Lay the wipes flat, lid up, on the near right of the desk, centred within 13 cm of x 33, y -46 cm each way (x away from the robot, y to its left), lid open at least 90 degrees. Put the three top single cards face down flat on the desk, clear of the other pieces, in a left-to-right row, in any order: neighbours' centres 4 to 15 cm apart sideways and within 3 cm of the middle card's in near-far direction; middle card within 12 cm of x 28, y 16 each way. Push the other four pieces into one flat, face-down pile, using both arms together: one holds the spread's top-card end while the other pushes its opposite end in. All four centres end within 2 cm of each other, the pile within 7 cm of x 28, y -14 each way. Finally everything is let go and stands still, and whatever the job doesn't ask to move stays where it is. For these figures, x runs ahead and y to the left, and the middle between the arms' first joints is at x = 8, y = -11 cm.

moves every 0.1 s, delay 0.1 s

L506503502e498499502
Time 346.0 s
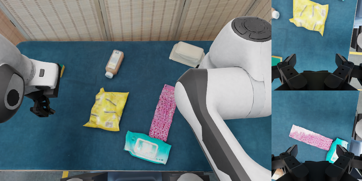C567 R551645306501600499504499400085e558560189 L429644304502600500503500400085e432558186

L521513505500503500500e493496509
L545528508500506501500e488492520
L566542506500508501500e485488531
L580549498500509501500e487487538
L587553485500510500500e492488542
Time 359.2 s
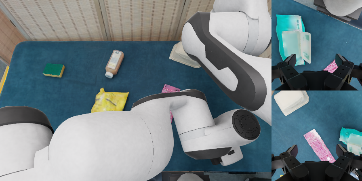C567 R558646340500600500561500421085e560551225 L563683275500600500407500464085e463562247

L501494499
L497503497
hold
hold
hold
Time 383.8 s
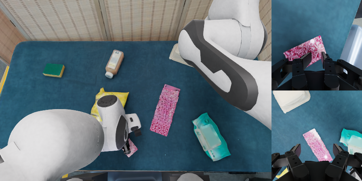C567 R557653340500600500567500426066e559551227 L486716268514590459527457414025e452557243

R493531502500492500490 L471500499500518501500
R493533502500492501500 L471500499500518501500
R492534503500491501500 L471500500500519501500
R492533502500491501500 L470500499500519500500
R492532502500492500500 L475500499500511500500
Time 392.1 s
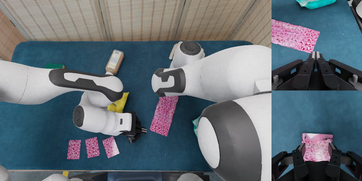C567 R544708342499600500595501468051e550562265 L508707288567574497496499400001e399591282

hold
R504504511e499505509
R512511530500502500500e500515524
R515515537e500519531
R510511522e500513520
R500502503
R497497496
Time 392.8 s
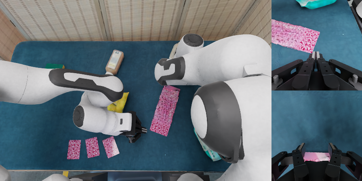C567 R549713353499600500594501467051e550567273 L508707288567574497496499400001e399591282

hold
hold
hold
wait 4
R500507501 L513502499
R500514500 L527504498
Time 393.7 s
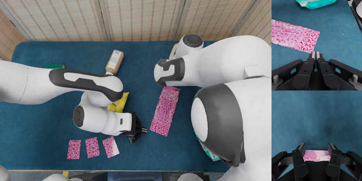C567 R548712352499600500594501467051e550566273 L508707288567574497496500400001e399591282

R500515501 L536506497
R499509501 L532507497e518512515
R498502501 L516504501e503511508
R499501500 L507508501
R499502499 L506511500
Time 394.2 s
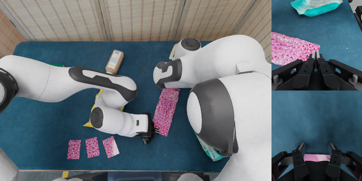C567 R548717352500600500594500467051e549569276 L522709287567574497496499400001e408595288

R499502500 L513511498
L511508499e502513507
R499502500 L503507501e493513504
R500503500 L496507501
R500504500 L496507500
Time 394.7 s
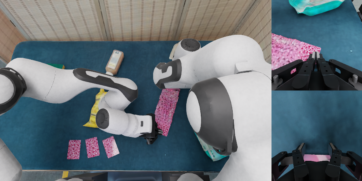C567 R548718352500600500594500467051e549569276 L526714287567574497496499400001e408601291

R499503501 L500504499
R500505501 L502503499
R500507501 L500503500
R500507501 L499504500e492509501
R500506501 L499504501e491510501
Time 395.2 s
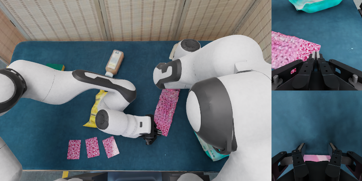C567 R548718352500600500594500467051e549569277 L526715287567574497496500400001e406604292

R500506501 L499505500
R500506501 L498507500
R500506501 L498507500
R500506501 L498507500
R500506501 L498507500
R500506501 L498507500
R500506501 L498507500
R500506501 L498507500
R500506501 L498507500
R500506501 L498507500
R500506501 L498507500
R500506501 L498507500
R500506501 L498507500
R500506501 L498507500
R500506501 L498507500
R500502501 L498505500
R500498501 L498503500
R499498499 L498503500
R499499498 L498503500
R498500494 L498503500
R496499492 L498503500
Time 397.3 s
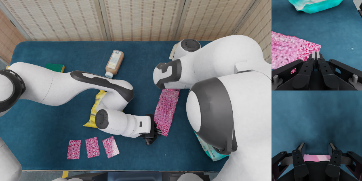C567 R548718352500600500594500467051e549569276 L526716287568574497496499400001e404606292

R495499488 L498503500
R495499487 L498503500
R495499487 L498503500
R495499487 L498503500
R495499487 L498503500
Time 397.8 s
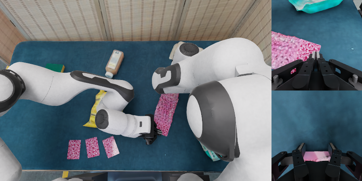C567 R546718347500600500594500467051e549568274 L526716287568574497496499400001e404606292

R495499487 L498503500e496503500
R495499487 L498503500e496503500
R495500487 L498503500
R495500487 L498503500
R495499487 L498503500
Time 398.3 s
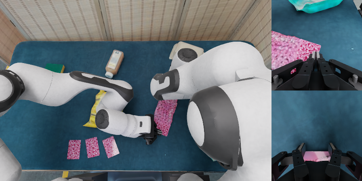C567 R544718341500600500594500467051e548566272 L526716287567574497496499400001e403606292

R495499485 L498503500
R495500485 L498503500
R495499487 L498503500
R495500487 L498503500
R494500486 L498503500
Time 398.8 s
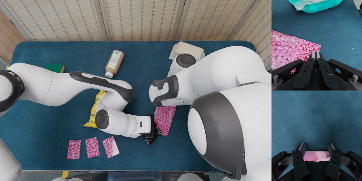C567 R542718336500600500594500467051e548564269 L526716287567574497496499400001e403606292

R495500486 L498503500
R495500485 L498503500
R495500485 L498503500
R495500485 L498503500
R495500485 L498503500
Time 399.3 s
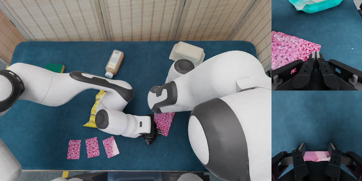C567 R540718330500600500594501467051e547563266 L526716287567574497496499400001e403606292

R495500485 L499504500
R494500485 L499504500
R494500485 L499504500
R495500485 L499504500
R495500485 L498504500
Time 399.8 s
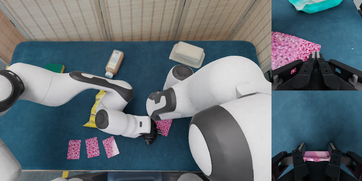C567 R538718324500600501594501467051e547561264 L526715287567574497496499400001e403606292

R495500485 L498504500
R494500485 L498504500
R495500485 L498504500
R497500489 L499504500
R497500490 L499504500
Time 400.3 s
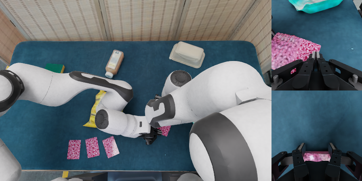C567 R536718319499600501594501467051e546560262 L526715287567574497496499400001e403607292

R497500489 L499504500
R496501487 L499504500
R496500489 L499504500
R497501491 L499504500
R496501489 L499504500
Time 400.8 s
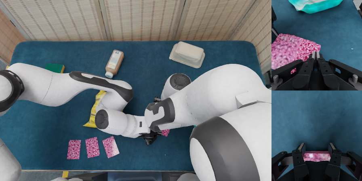C567 R536718317499600501594501467051e546560261 L526715287567574497496499400001e403607292

R496501489 L499504500
R497500491 L498504500
R499500494 L498504501
R499500495 L498504501
R499500495 L498504501
R499500495 L498504501
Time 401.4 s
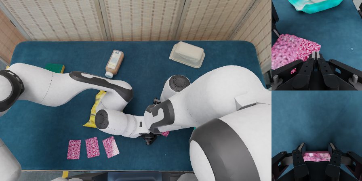C567 R535718315499600501594501466051e546560260 L526715287567574497496499400001e403607292

R499500495 L499504501
R500500497 L499504501
R500501498 L499504501
R500501498 L499504501
R500501498 L499504501
R500501498 L499504501
R500501498 L499504501
R500501498 L499504501
R500501498 L499504501
R500501498 L499504501
R500501498 L499504501
R501488501 L499496501
R502475504 L499488501
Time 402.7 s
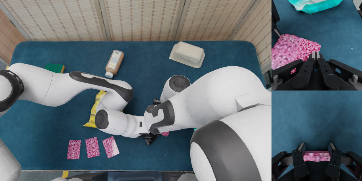C567 R535718314499600500594501466051e547559258 L526715287567574497496499400001e403606291

R510469508500500500534 L499480501501499501540
R518474510500500499534 L501474499500500500540
R527484511500500499530 L501475501497494503540
R529486514501500500520 L500477504494489507538e519456481
R530485516501500500511 L502481504495487510528
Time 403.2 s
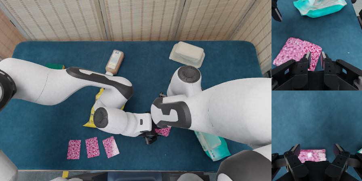C567 R542706317500600499594500466078e552554248 L525707288564577499503497400027e407594287

R530486514 L502486503495486510520
R529486515 L503490504495485509510
R530486514 L501491505495485509500
R531486514 L500490504496485509500
R530486514 L502489503496485508500
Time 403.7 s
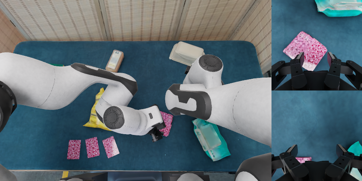C567 R556700323499600500594500466085e557553244 L524702291548587508532491406051e421574275

R530486514 L502490503497484508500
R530486514 L500492505497484508500
R531485514 L501492503498487506500
R531485514 L502492502499490504500
R529486513 L501495501500495502500
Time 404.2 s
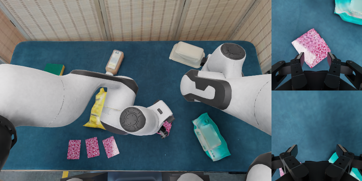C567 R571693329499600500594500466085e559553243 L524698294532594515558493419051e431563263

R525489511 L502497499
R520492509 L502499498
R512495506 L501499499
R511496506 L502498499
R511496506 L503498498
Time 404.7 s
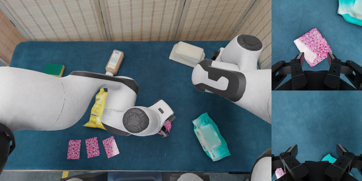C567 R579689333499600500594500466085e561553243 L524697294530594516561494421051e432562261

R514495507 L502499499
R512496506
R510496506
R509496506
R510496506
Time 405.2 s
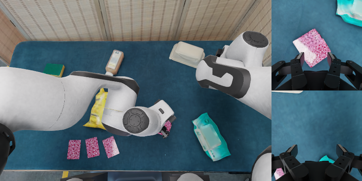C567 R583687334500600500594500466085e561553243 L525697294531594516560494420051e432562261

R510497505
R507499504
R505499503
R503499503
R503499503
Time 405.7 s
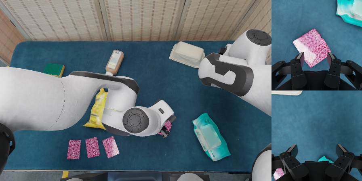C567 R585686335500600500594500466085e562553244 L525697294531594516560494420051e432562261

R503499503
R503499503
R503499503
R502500501
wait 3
L500501501e501500500
L500503503499498501500e504501501
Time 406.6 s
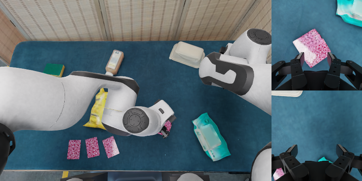C567 R586686335500600500594500466085e562553244 L525697294531594516560494420051e432562261

L501507506498495503500e509501502
L501511509497493505500e514502503
L502513510496492506500e519503503
L501515512495490507500e522503502
L499516513495489508500e524504501
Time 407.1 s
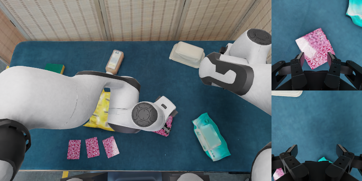C567 R586686335500600500594500466085e562553244 L525702298522597514570494429051e438563262

L500516513495489508500e527504499
L501514511495489507500e528504496
L502512511495489507500e529503494
L503508509496489507500e528503491
L505505508496489506500e527502489
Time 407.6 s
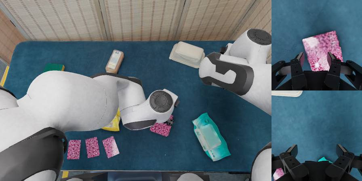C567 R586686335500600500594500466085e562553244 L525709303507600507584498446051e451565261

L507502506496489504500e525502487
L508499505497490503500e522501486
L510496504497492502500e519501486
L510495502497493501500e516500486
L509494501498495500500e512500488
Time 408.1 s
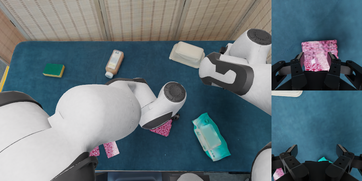C567 R586686335500600500594500466085e562553244 L529710306500600502592501462051e463566255

L507495500499496499500e508500491
L505497499e504499494
L501498500e501499497
hold
hold
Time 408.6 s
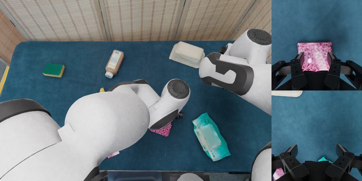C567 R586686335500600500594500466085e562553244 L532708306501600500594499466051e467567252

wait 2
L504504512
L507508523
L506509522
L504511514
L504510507
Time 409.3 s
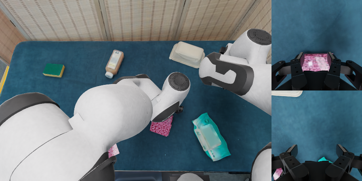C567 R586686335500600500594500466085e562553244 L533711313501600500594499466051e469570256

L504512510
L503512510
L501506506
L501504501
L501506500
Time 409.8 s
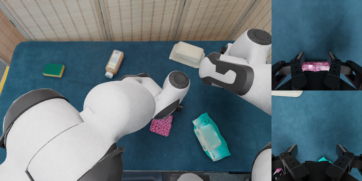C567 R586686335500600500594500466085e562553244 L534716316501600500594499466051e471574260

L501507500
L501506501
L501503501
L500503501
L500504501
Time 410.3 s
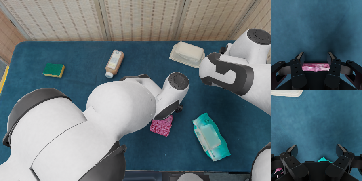C567 R586686335500600500594500466085e562553244 L534718316501600500594499466051e472575260

L500505501
L501505501
L501507501
L501507501
L501507501
L501507501
L501507501
L501507501
L501507501
L501507501
L501507501
L501507501
L501507501
L501507501
L501507501
L501507501
L501502501
L501498501
L500499499
L499500498
L498501494500501500500
L499500493500502500500
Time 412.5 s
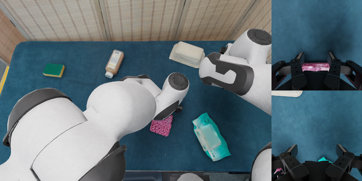C567 R586686335500600500594500466085e562553244 L534718316501600500594499466051e472575260

L499500490500505500500
L499500489500507500500
L498500488500508500500
L498500488500508500500
L497500488501507500500
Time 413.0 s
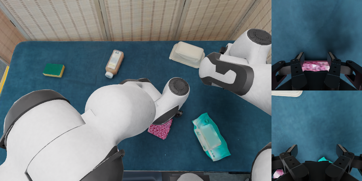C567 R586686335500600500594500466085e562553244 L534718310500600499590499456051e471573259

L497500489501507500500
L496500488500508500500
L497500489500508499500
L496500489500507499500
L495500489500507500500
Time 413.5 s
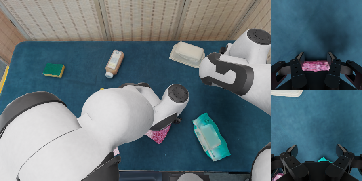C567 R586686335500600500594500466085e562553244 L532718305500600500582499443051e470571257

L494500489500505500500
L494500490500504500500
L493500490500503500500
L494500490500503500500
L493500490500503499500
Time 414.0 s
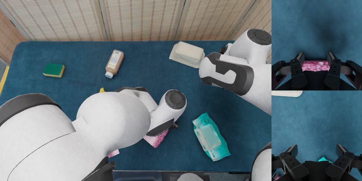C567 R586686335500600500594500466085e562553244 L530718299500600499577500437051e469569255

L493500490501503499500
L492500491501503500500
L493500490500503500500
L494500490500503500500
L493500490500503500500
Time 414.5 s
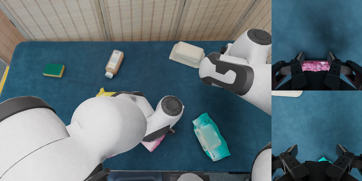C567 R586686335500600500594500466085e562553244 L526718295500600499574500432051e467567253

L492500490500503500500
L492500491500503499500
L492500491500503499500
L492500491500503500500
L493500490500503500500
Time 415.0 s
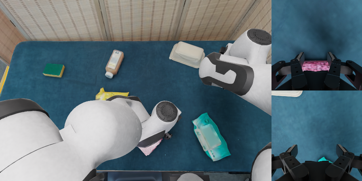C567 R586686335500600500594500466085e562553244 L523718290500600499570499428051e465566252

L494500491501503500500
L495500494
L496500496500502500500
L496500496
L494500494500502500500
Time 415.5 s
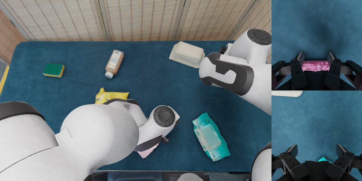C567 R586686335500600500594500466085e562553244 L520718287500600499567500425051e464564250

L495500495
L496500495
L497500495500501499500
L497500496
L498500498
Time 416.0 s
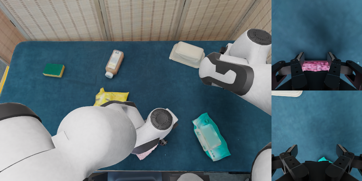C567 R586686335500600500594500466085e562553244 L518718284500600499565499424051e463564249

hold
hold
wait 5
L501487501
L502475502
L494470495500500501534
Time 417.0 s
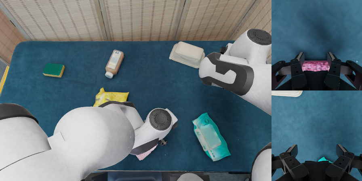C567 R586686335500600500594500466085e562553244 L518715285501600500565499424051e461562248

L486476488500500501534
L480483482500500500531
L480483484500500500522
L480482484500501500513
L481482483
